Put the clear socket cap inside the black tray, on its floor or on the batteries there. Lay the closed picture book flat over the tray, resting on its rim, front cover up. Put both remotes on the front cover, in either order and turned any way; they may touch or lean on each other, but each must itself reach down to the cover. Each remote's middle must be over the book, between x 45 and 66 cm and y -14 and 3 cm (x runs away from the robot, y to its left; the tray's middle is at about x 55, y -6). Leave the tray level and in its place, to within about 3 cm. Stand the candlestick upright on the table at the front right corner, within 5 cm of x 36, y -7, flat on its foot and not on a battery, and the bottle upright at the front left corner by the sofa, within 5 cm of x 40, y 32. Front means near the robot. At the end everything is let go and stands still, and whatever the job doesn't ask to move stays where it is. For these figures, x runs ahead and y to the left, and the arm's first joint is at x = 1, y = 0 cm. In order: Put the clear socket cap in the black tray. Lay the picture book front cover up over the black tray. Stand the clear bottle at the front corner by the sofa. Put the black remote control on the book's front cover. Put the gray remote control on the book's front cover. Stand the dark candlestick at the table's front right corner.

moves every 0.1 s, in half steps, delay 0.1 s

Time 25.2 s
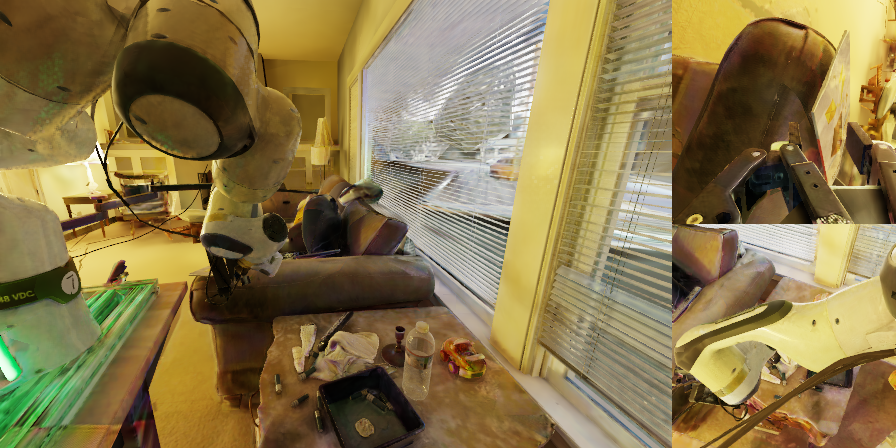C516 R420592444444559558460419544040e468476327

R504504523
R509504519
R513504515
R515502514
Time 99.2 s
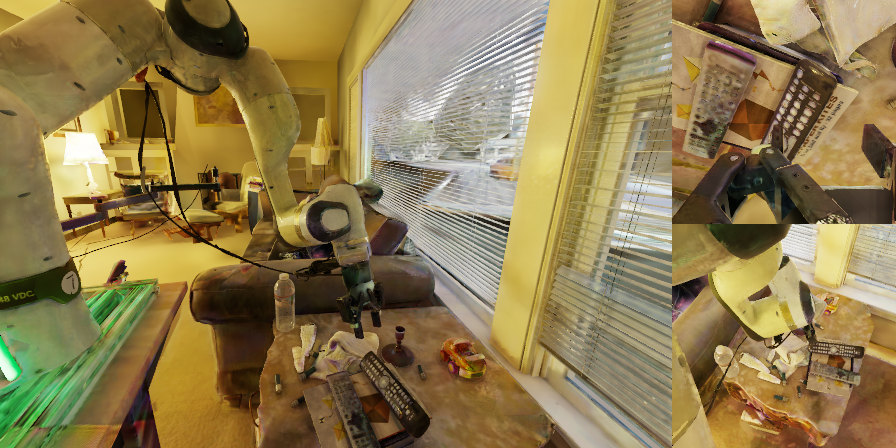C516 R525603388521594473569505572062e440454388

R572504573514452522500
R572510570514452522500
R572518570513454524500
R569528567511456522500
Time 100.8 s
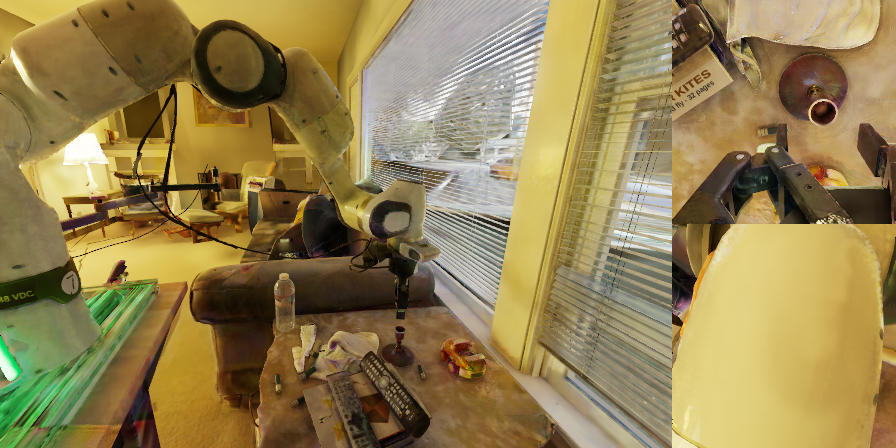C516 R548604411501600499516500599056e461470368

R512522511
R507520508
R504520505
R501518504
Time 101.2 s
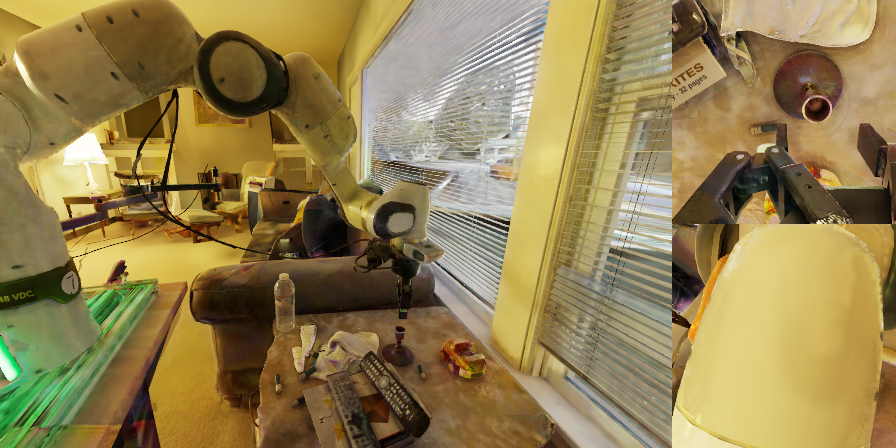C516 R549605412500600500514500599056e462473368

R501518504
R503516503
R503512503
R503506503
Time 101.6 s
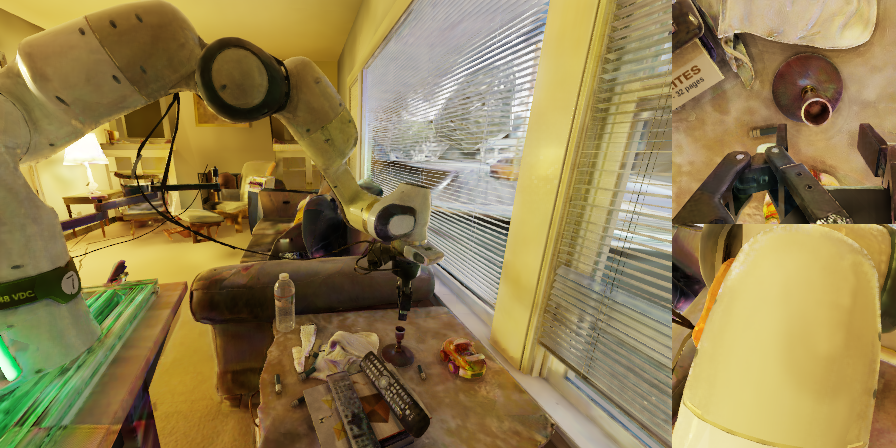C516 R549607413499600500514500599056e462474368

R501502502
hold
hold
hold
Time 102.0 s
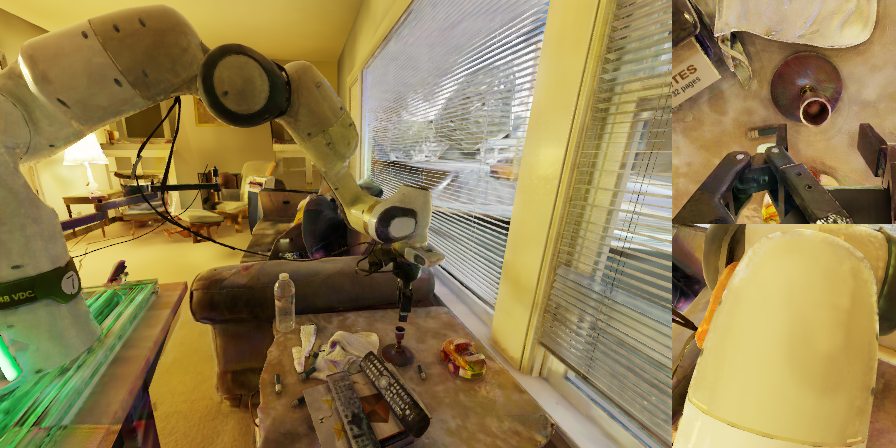C516 R550608413499600500514500599056e463476368

hold
hold
hold
hold
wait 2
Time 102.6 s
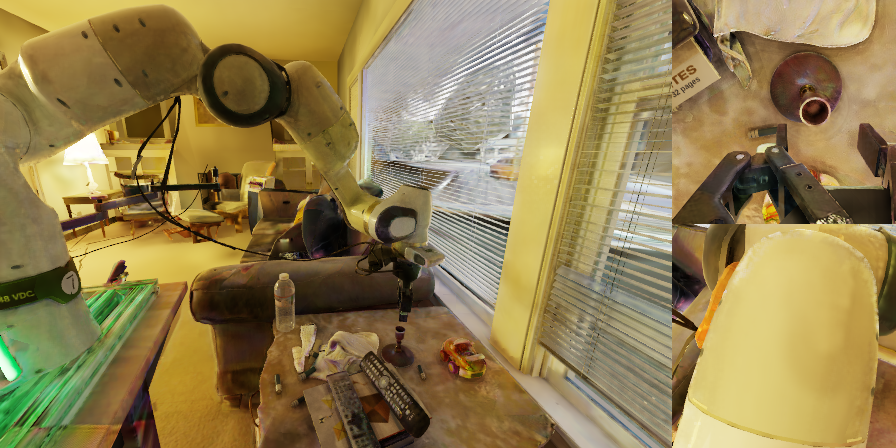C516 R550608413499600500515500599056e463476368

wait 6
R497524497
R496546498
R499562498
R503556500
R512554505
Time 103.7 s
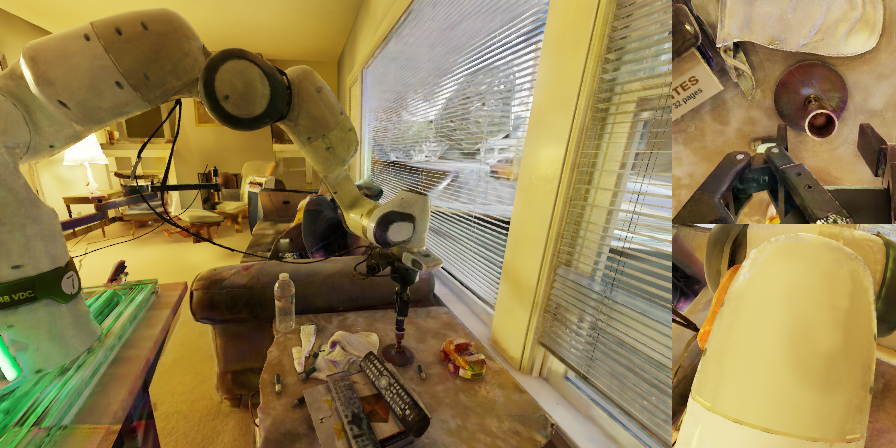C516 R547612412497600500515501599056e463477368

R522548507499500493500
R526544509501500492500
R526542509501500492500
R528540508501500492500
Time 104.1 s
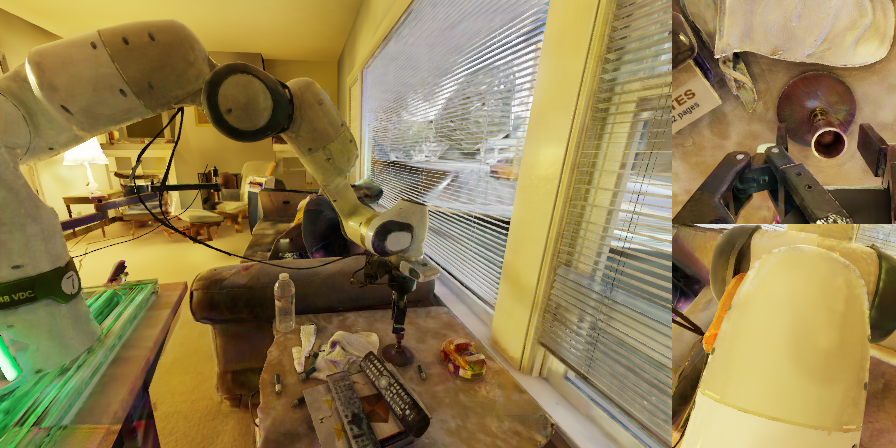C516 R546617412495600499515501599056e463481368

R528538508501500492500
R528536508502500490500
R528536508501500492500
R527534506499498490500
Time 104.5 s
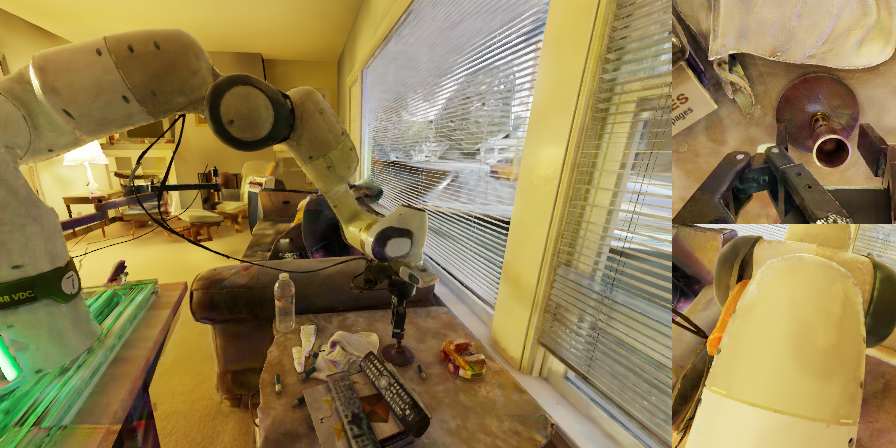C516 R546620412495600499516501599056e464484368

R527528506499498490493
R527522506501498492493
R527516506502500490494
R527514506502500490500
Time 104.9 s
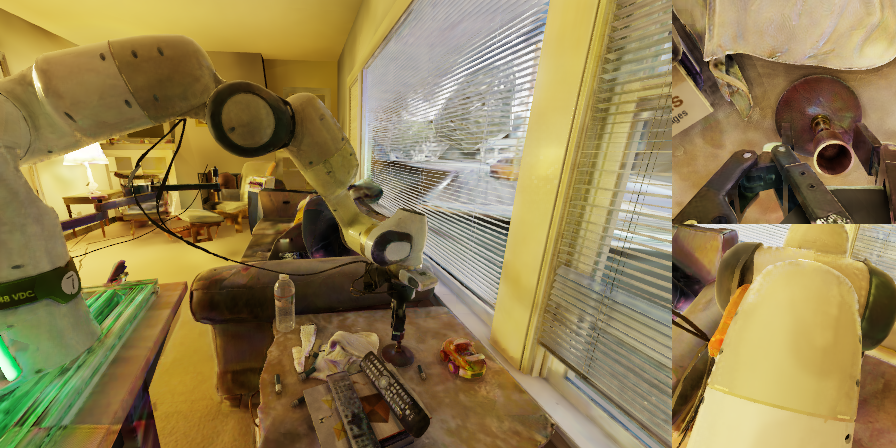C516 R546622412495600499516502599049e464487369

R525514505501500492500
R522514504501500492500
R520514504499500493500
R514512504
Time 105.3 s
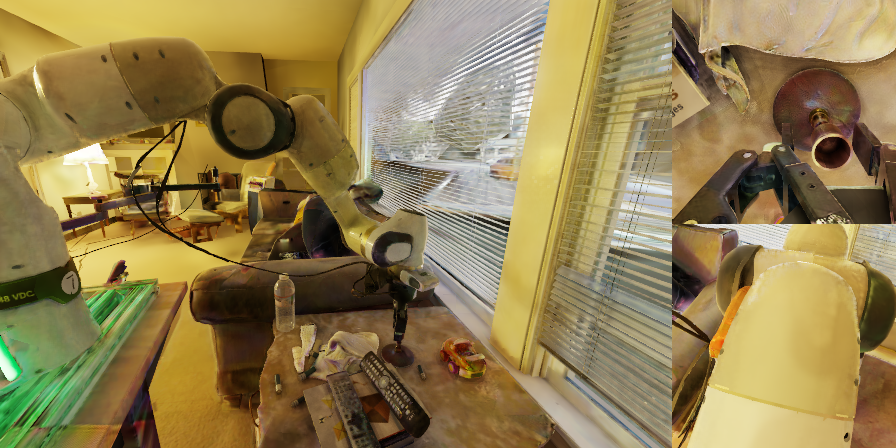C516 R548623412498600500516501599049e464488369

R508506503
R504502502
R503498500500500500494
R500496497500500500494
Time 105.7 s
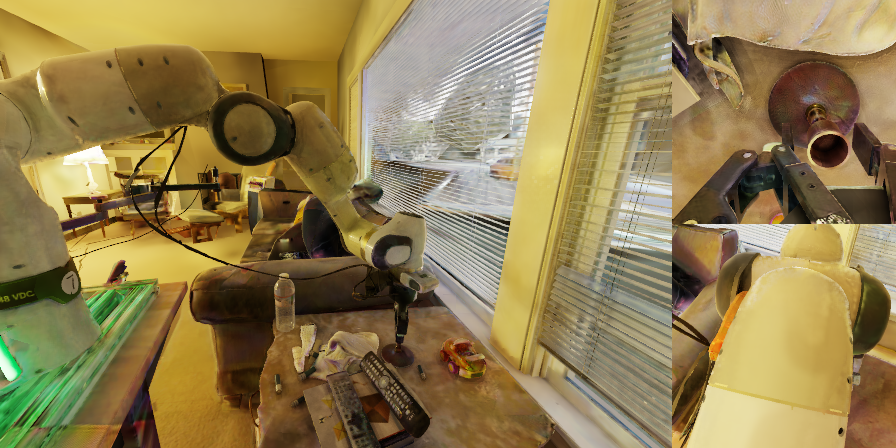C516 R549625413500600499516501599048e464490370

R499496496
R497498497
R496498498
R496498498
R496498498
R496498498
R496498498
R496498498
R496498498501500502460
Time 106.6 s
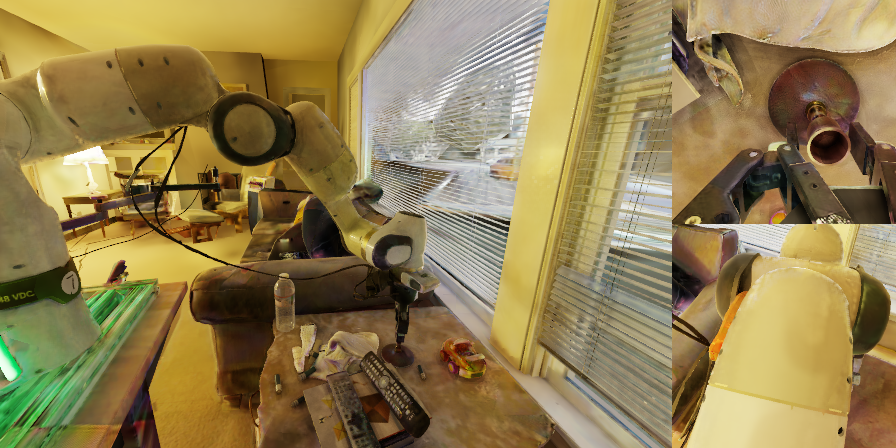C516 R549624413500600499516501599043e464490370

R496498498501500502460
R496498498501498502460
R496498498501498502470
R496498498501498502472
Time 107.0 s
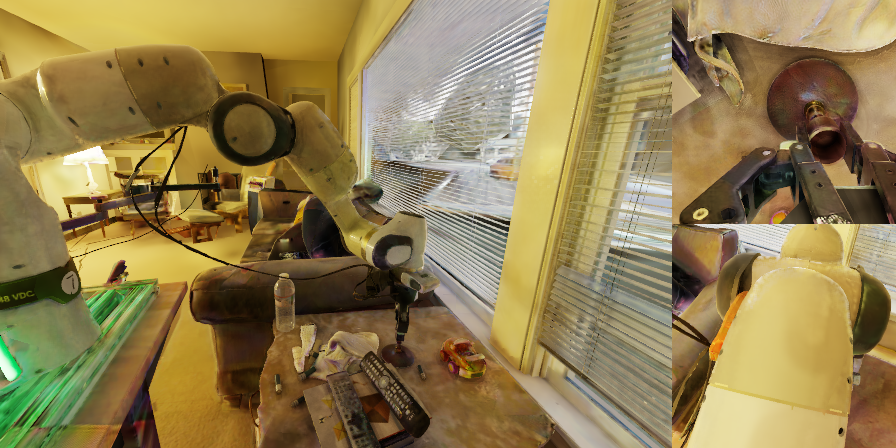C516 R550624413500600499516501599029e464490370

R496498498500498500472
R496498498500498500472
R497498500
hold
hold
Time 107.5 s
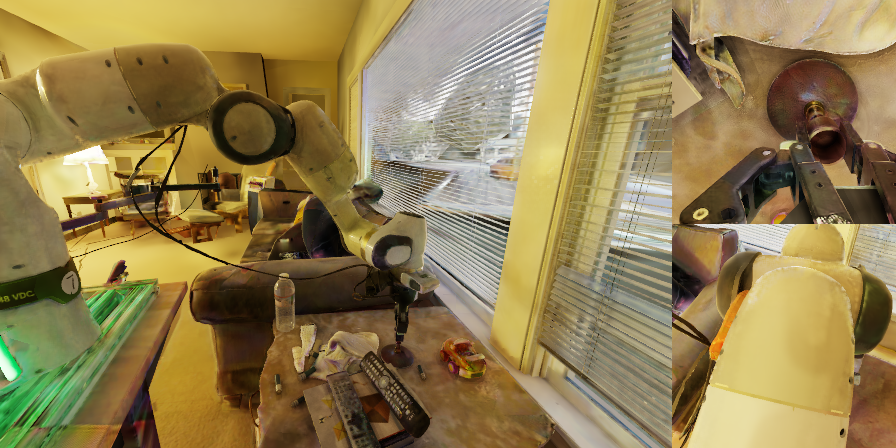C516 R549624413500600499516501599029e464489370

hold
hold
hold
hold
hold
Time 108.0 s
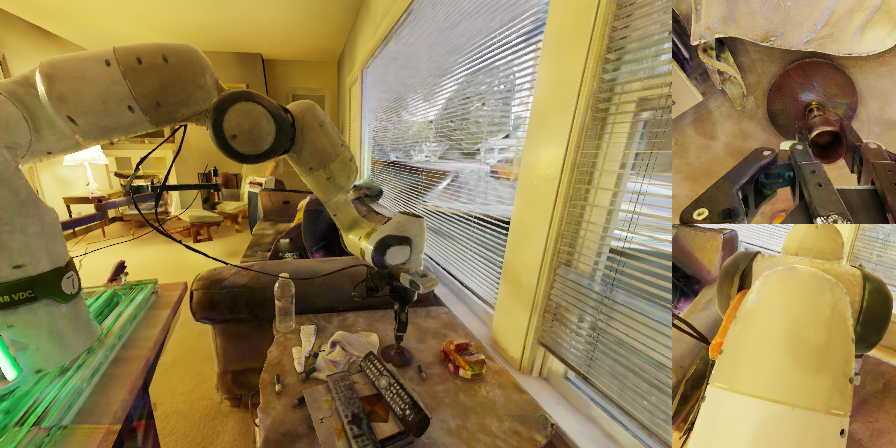C516 R549624413500600499515501599029e464489370

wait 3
R503450503
R501404504500502500490
R497360503
R490334501
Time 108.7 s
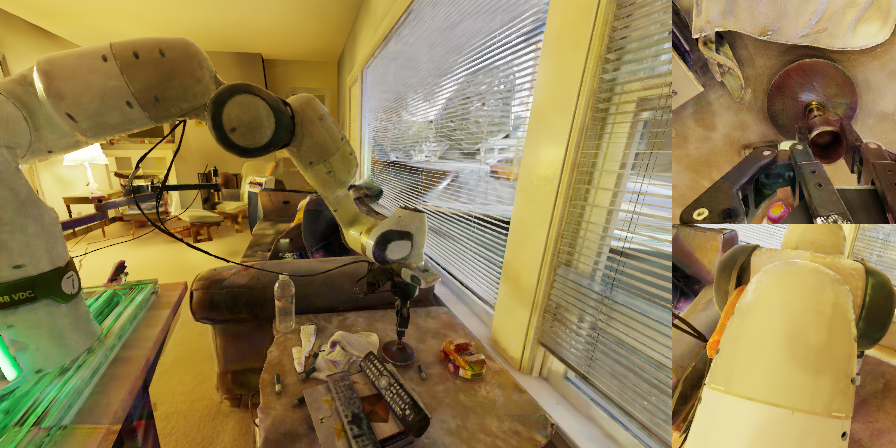C516 R550619414501600500515500599029e463485369

R446346486498506504490
R403370474497508508490
R374418462498508510490
R365456461498510507490
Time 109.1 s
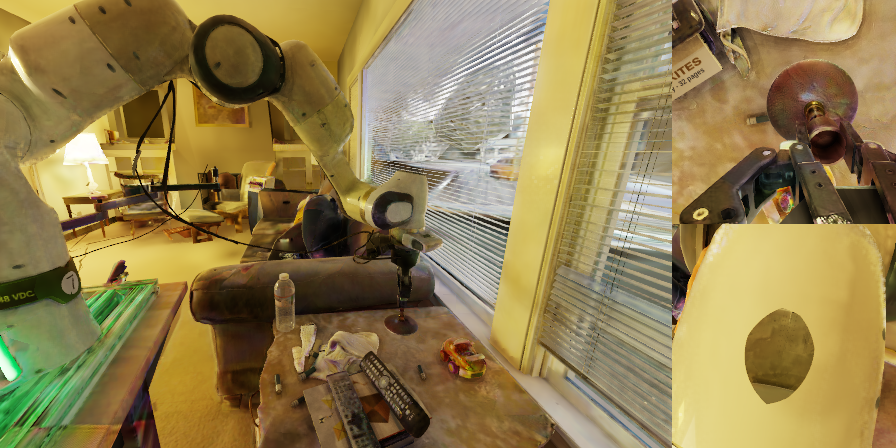C516 R547598414502600500514500599029e460466368

R371480462498510504490
R401492469500510503490
R410492473500510500490
R414488474500512500490
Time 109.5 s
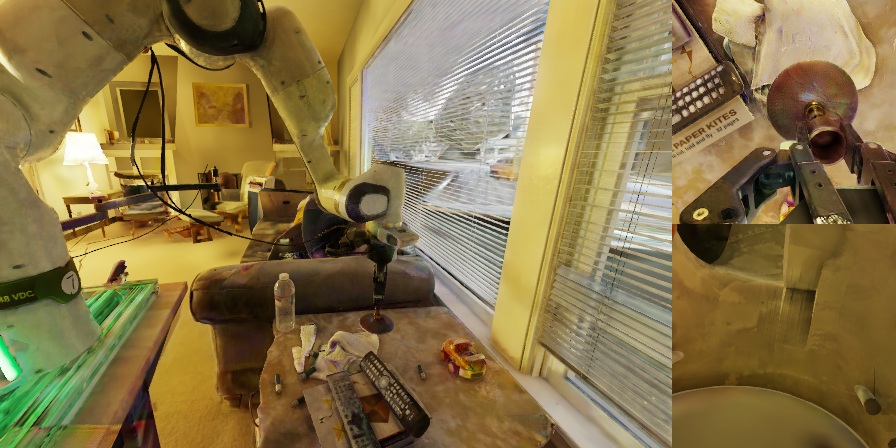C516 R531595409499600499514501599029e454452366

R410488476502512499490
R428486481500510500490
R426484482499510498490
R425484481500510497490
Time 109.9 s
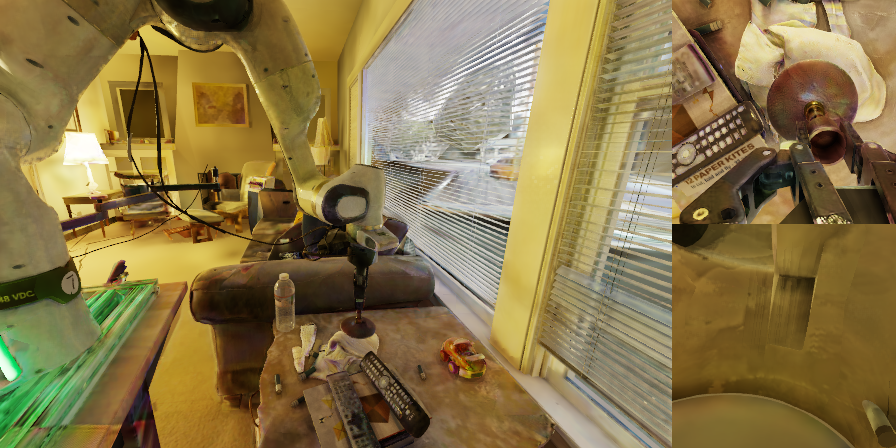C516 R518596405498600500515501599029e450446364

R416484477500512497490
R435486480500512497490
R432486474499512498490
R434484470497510497490
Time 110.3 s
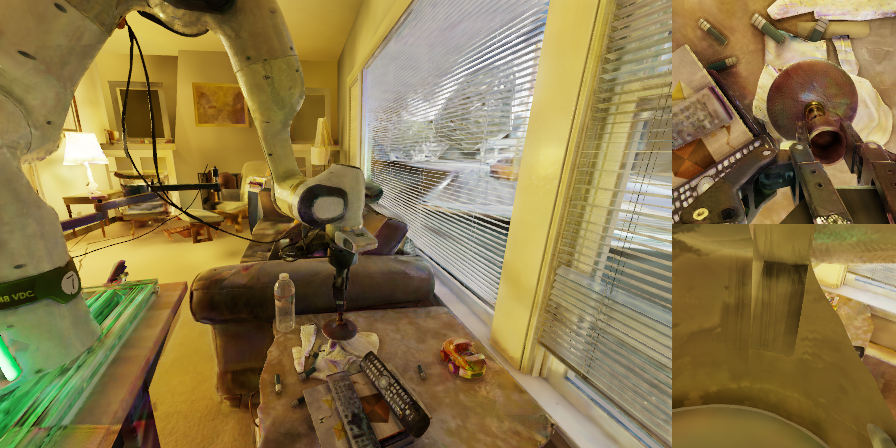C516 R506595403498600500515500599029e446440364

R427486465499510496490
R444486472499510496490
R446486462499510496490
R448486453499512496490
